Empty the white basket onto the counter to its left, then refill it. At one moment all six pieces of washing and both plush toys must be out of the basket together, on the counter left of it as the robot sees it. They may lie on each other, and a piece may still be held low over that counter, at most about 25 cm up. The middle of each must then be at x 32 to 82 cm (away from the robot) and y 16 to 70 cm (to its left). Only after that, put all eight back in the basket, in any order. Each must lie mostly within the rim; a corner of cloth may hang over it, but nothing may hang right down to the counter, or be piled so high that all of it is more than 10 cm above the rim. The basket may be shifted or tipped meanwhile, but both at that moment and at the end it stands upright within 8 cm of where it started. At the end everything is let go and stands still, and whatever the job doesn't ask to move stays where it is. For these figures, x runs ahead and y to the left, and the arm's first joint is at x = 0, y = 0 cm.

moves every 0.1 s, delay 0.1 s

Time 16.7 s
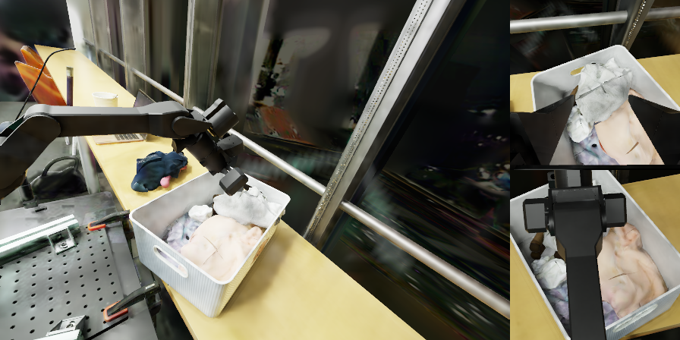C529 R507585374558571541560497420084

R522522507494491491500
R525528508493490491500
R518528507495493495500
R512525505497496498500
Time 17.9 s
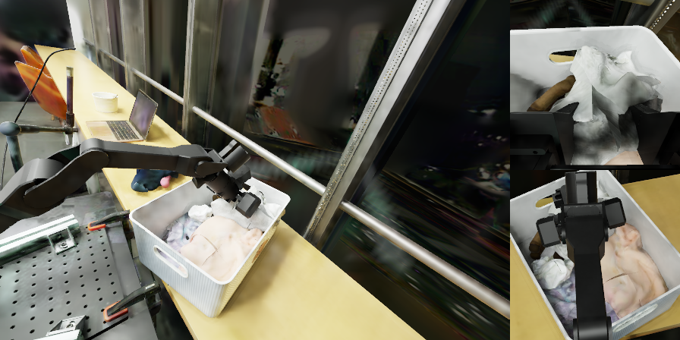C529 R518607379557571542571484431027

R501502498500501500474
R501502499500500500483
R500503499499500501491
R501502499499500500491
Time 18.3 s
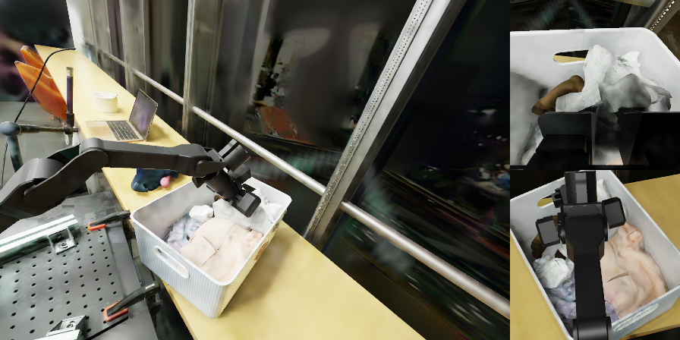C529 R518607379557571542571484431009

R500501501500500500492
hold
hold
hold
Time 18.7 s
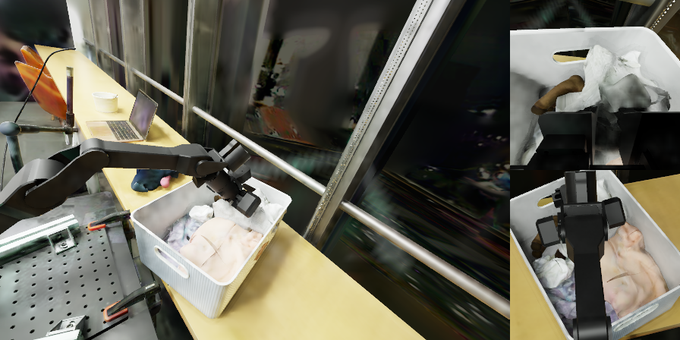C529 R519607379557571542570484431009

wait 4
R500492500501500499492
R500485499502500498492
R499480500502500497492
R499476501503500496492
R498476500503500496493
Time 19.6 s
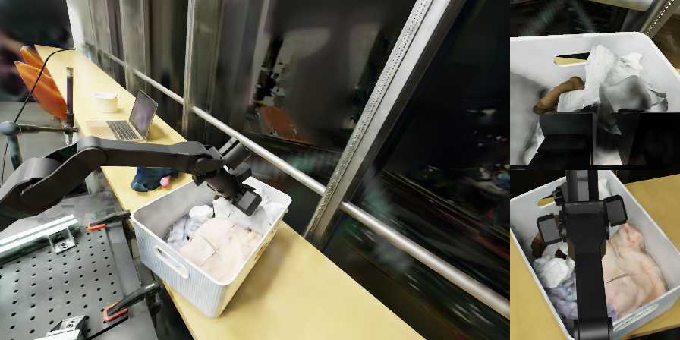C529 R519602378559569542570483430005

R497476499502500497500
R492467497502499496500
R487457493503500495500
R483448490504500495497
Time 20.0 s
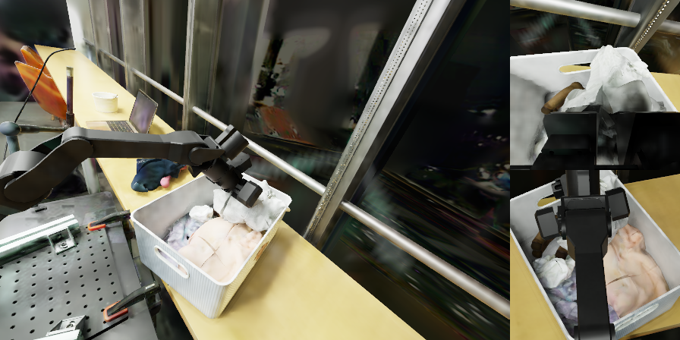C529 R516591376562565544569482430003

R482444489504499495497
R482443489504499495497
R483445489504500494497
R486457492503500495497
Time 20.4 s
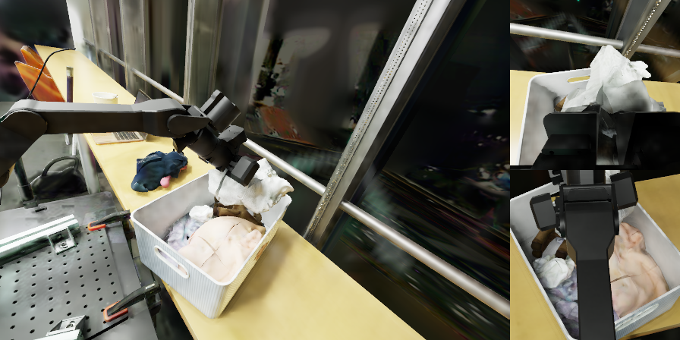C529 R511570371566559546567481429003

R489467495502500497497
R494483498
R497491500
R498496501
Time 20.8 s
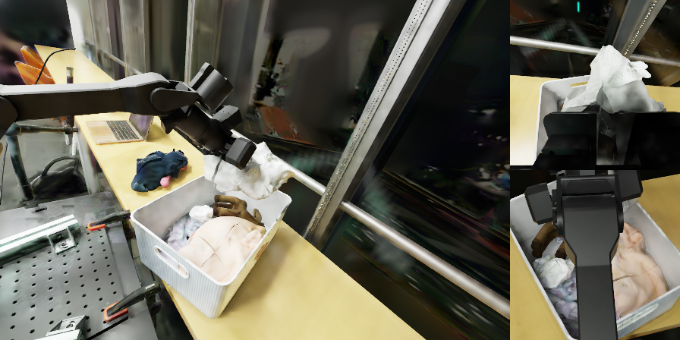C529 R509563370567557547567480428003

R498496501
R498495501
R499495501
R498495501
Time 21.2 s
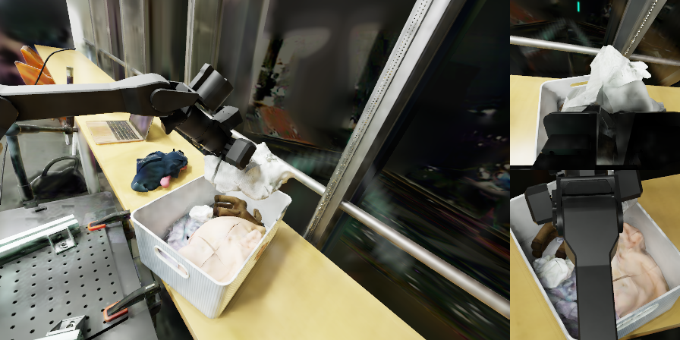C529 R508562370567557547567480428003

R499498501
hold
hold
hold
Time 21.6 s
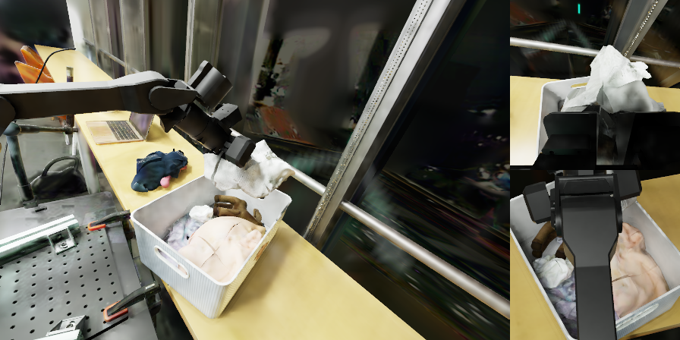C529 R508562370567556548567480429003

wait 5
R490500507500497500497
R481501513500496500497
R467501523500493501497
R457501530499491501497
R450502535499489501497
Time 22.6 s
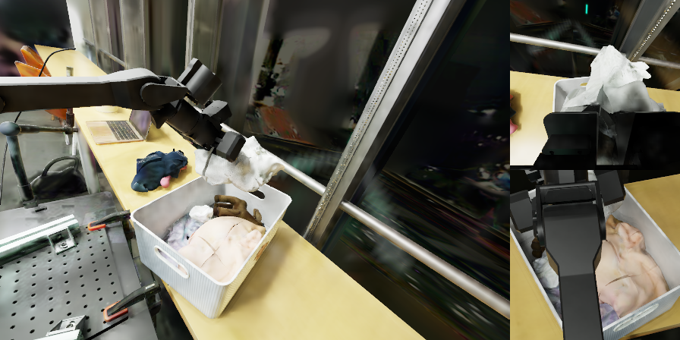C529 R496562379562557553573481435003

R447502536499489501497
R447502536499489501497
R448501535499489501497
R448501535499489501497
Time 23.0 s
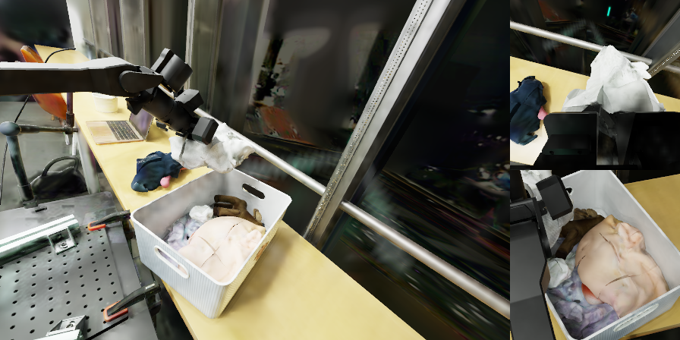C529 R475563394553559562583480448003

R447502536499489502497
R448504536498489502497
R448501536499489501497
R448504536499489501497
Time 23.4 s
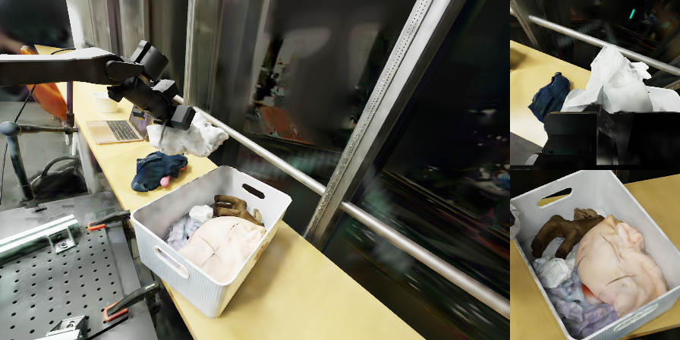C529 R454564410541561568591481462003

R448507535499489501497
R448511535500489501497
R449514535500489501497
R450518534500489502497
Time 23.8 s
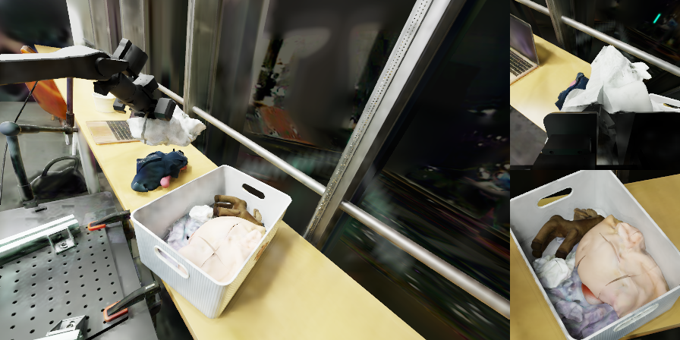C529 R433568425529562573596482477003

R449519533500489502497
R451523533501490502497
R451525533501490501497
R453527532501489501497
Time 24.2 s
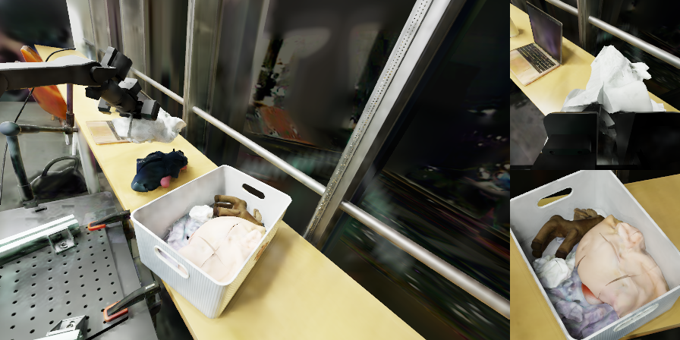C529 R413577439517562577598484491003

R452528531501489501497
R459533526499491501497
R465540522496493501497
R478547513493495501497
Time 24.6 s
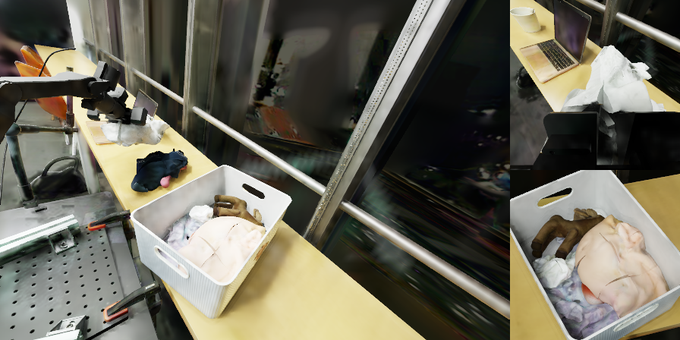C529 R396591450506564577599486504003

R488551506491498501497
R494550501490500501497
R495547500491500501497
R499540502494500501497
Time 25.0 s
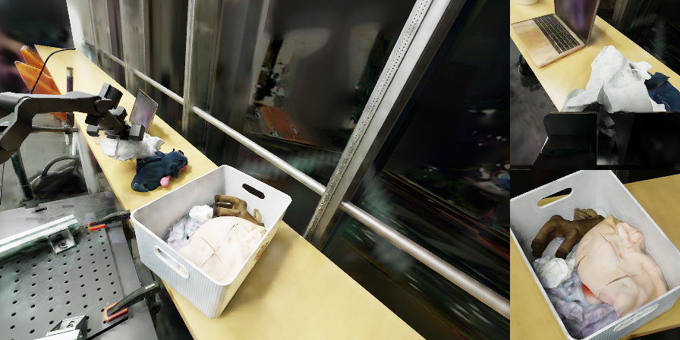C529 R392611450503573568599488508003

R499535503496500500497
R501531504
R501528505
R501518503499500500540
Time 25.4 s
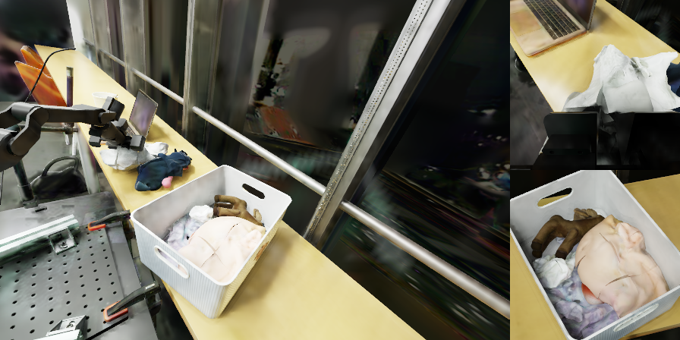C529 R391622452503574567599488508003

R502509500499500500540
R501503499500500500540
R500501500500500500537
R501501500500500500520
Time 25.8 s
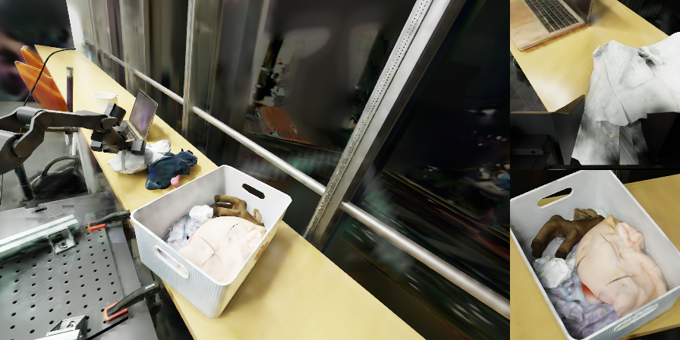C529 R392624452504575566599488508061

R501500500500500500509
hold
hold
hold
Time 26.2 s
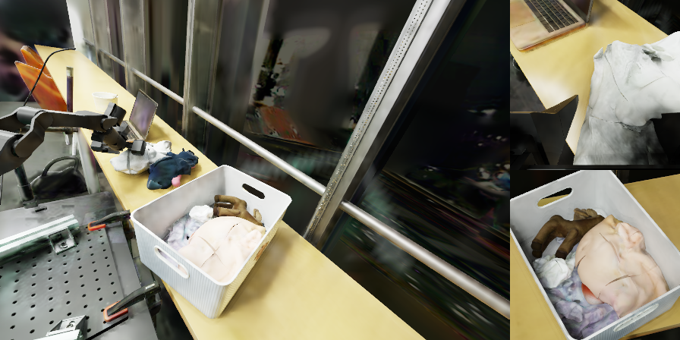C529 R392625452504575566599488508071

hold
hold
hold
hold
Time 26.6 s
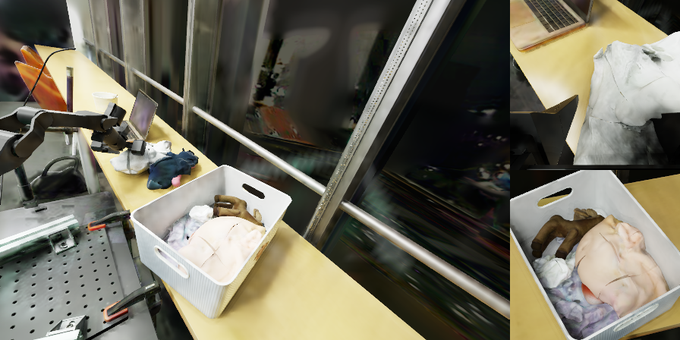C529 R392625452504575566599488508071

hold
R500490494
R499482487
R499470481
R500465477
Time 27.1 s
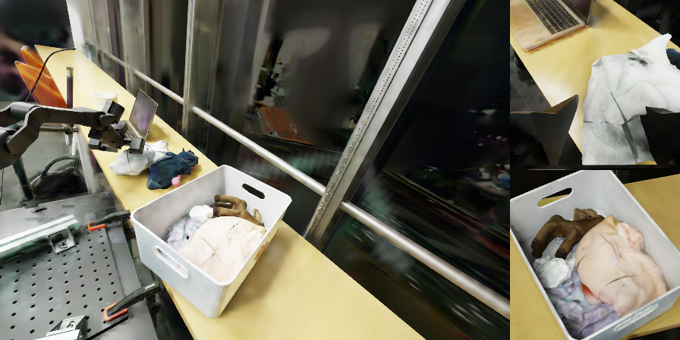C529 R392618448504575566599488508071

R503466473500502501500
R507467472500503501500
R521473469499507501513
R531478466499511502513
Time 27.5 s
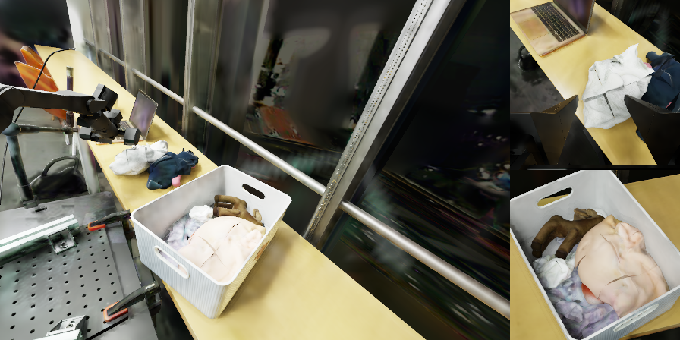C529 R395605437505575566599489504077

R544483461498515503507
R550485458498517504500
R552485458499518503500
R553485458499519503500
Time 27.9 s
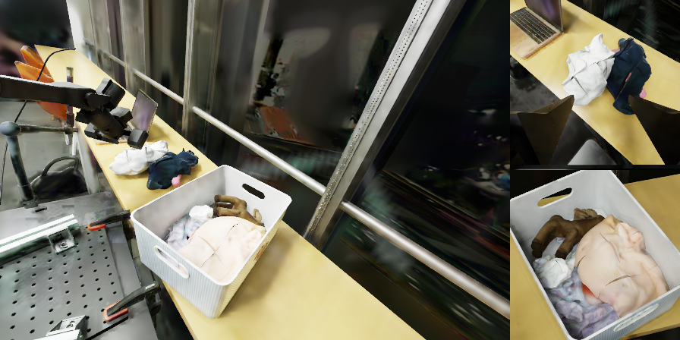C529 R414598420517577562598493481085

R553486458498519504500
R553485458498518504500
R553486457499518503500
R553486457499519503500
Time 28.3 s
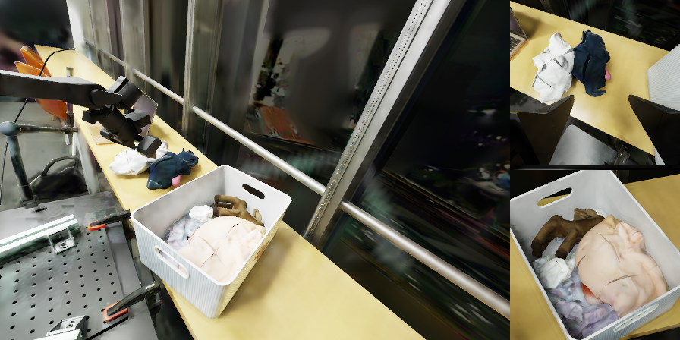C529 R436592402529579554590497457085

R552489457499519503500
R553490457499518503500
R553492457499518503500
R553494457499518504500
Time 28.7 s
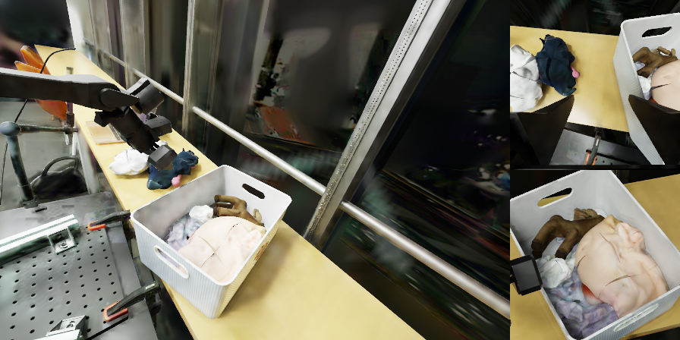C529 R457588383538581544576499435085

R553498457498518504500
R553499457498518504500
R553499457499518503500
R553500456499519503500
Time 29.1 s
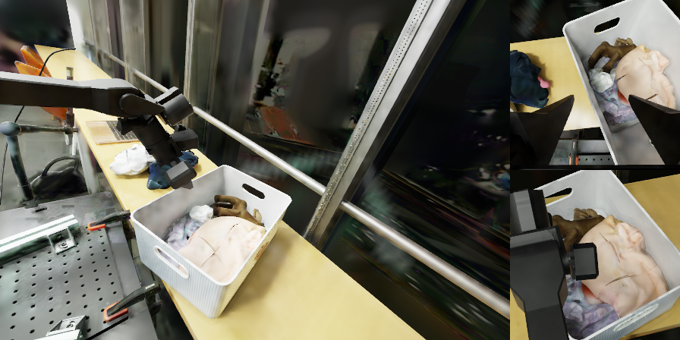C529 R477588365543584532557501418085

R552500457498519503500
R551500458498518504500
R540501467499514503500
R530500476500511502500
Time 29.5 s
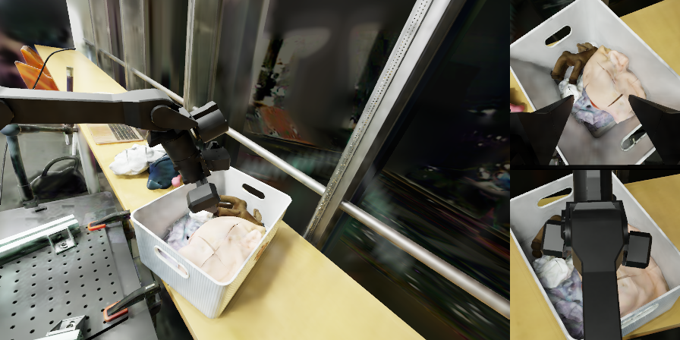C529 R496588347546587518536501407085

R515500488500506501500
R504499496
hold
hold
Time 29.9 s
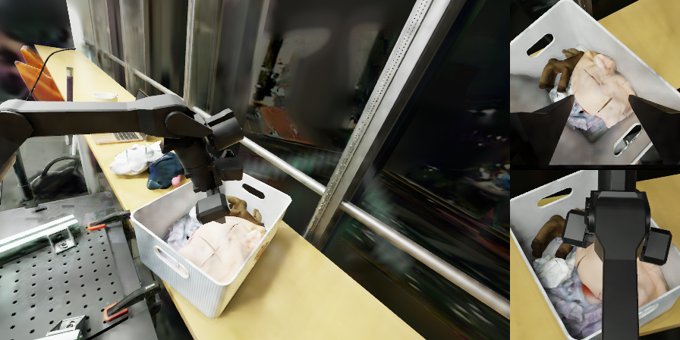C529 R500589345545588516531502405085

hold
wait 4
R503509501499500501500
R507521501498500503500
R510534501497500505500
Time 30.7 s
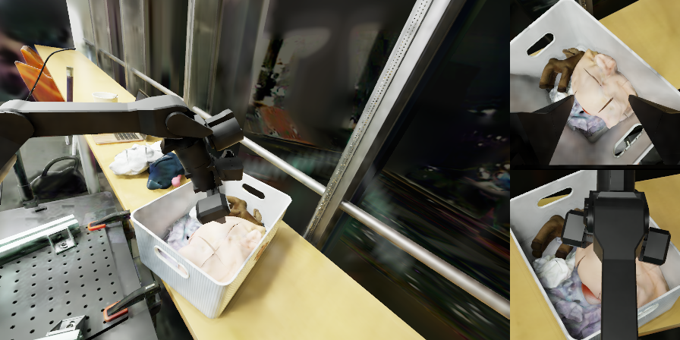C529 R501592345544588515531501405085

R512541501497500506500
R510537500497500505500
R506531500497500504500
R503527500498500504500
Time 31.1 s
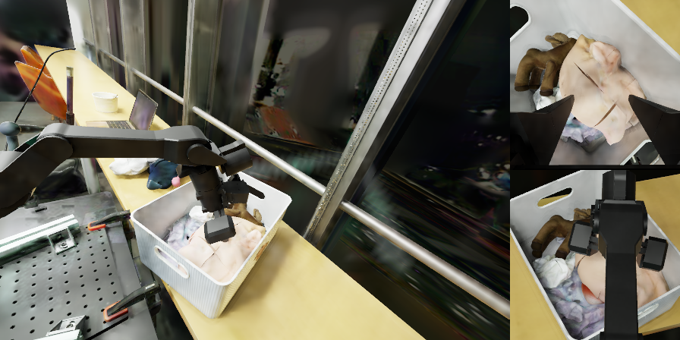C529 R504606345538592511530499405085

R502527501498499504500
R502526501498499504500
R502525501498500504500
R501524501498500504500
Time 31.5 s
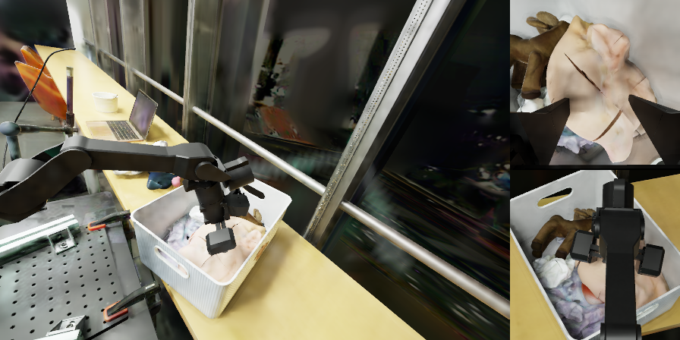C529 R504617345533594509531498405085

R501521501499500503500
R500513499499500502460
R499506500499500501460
R499503499499500501460
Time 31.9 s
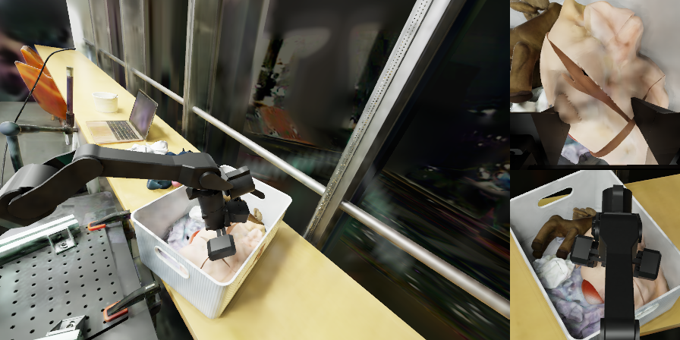C529 R504620346531594510532499405051

R501505497499501501460
R500505497499500501470
R500504497499500501479
R499503498499500501487
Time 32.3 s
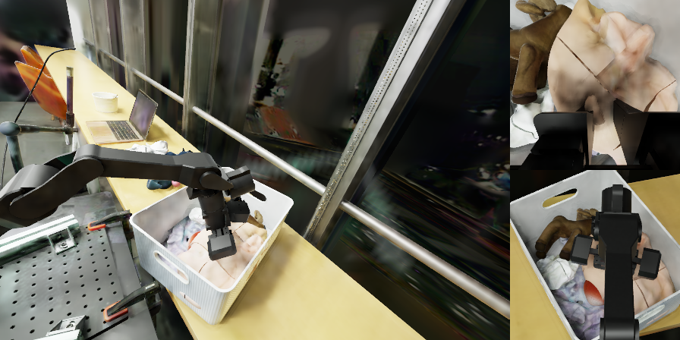C529 R505621346532594509531499405011

R499503499500500501489
R499502500500500501492
R498502502
R500500502
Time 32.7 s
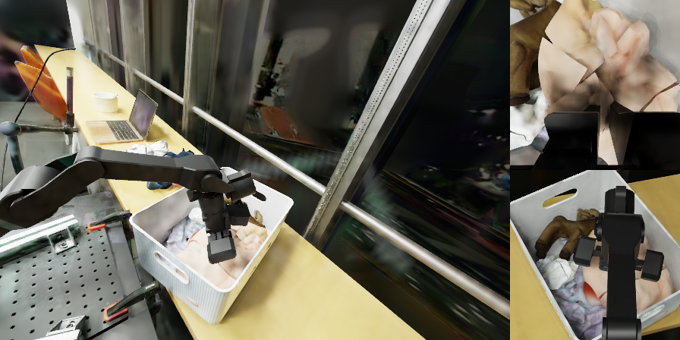C529 R505622344531595507530497405002

hold
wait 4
R500492501501500499498
R500485500501500497498
R501481499502500497498
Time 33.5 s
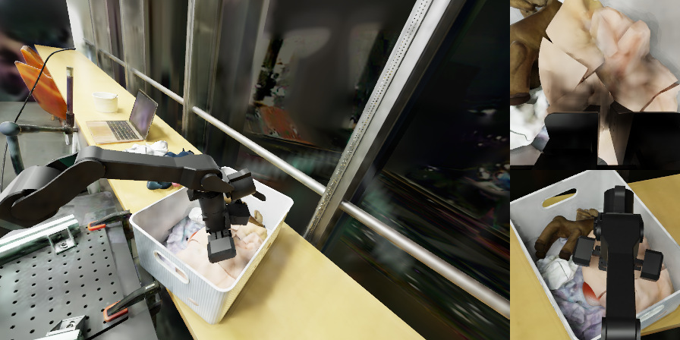C529 R505621344531595508531498405002

R501480499502500497498
R502477499502500495498
R502478499502500495498
R501471500503501494498
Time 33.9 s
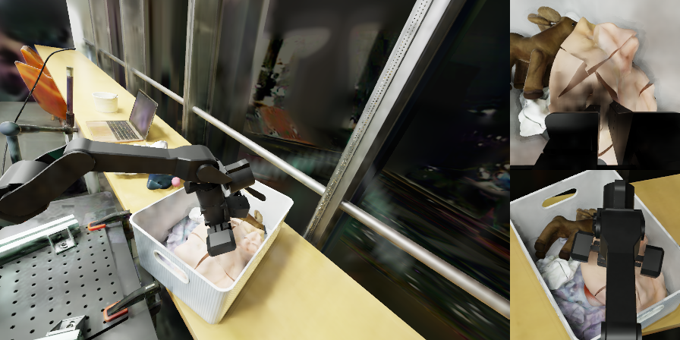C529 R505614345535593511531499405002

R501464501504501492498
R500453502506500488498
R500445502507500486498
R500441502508501485498
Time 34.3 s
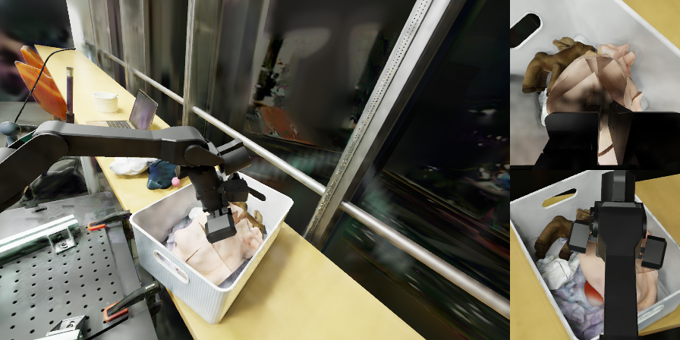C529 R505598347546587517532502405002

R500441502508501485498
R499441502508501485498
R499440503508501485498
R499443503507501486498
